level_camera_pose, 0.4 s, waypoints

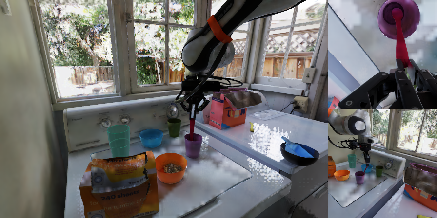R 124 234 657, 0 99 12, -100 -1 6, 14. Camera 396, 0 29 96, 100 1 0
R531558414500599512400499506014

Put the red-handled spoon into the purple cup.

R532559414501599515400500506036
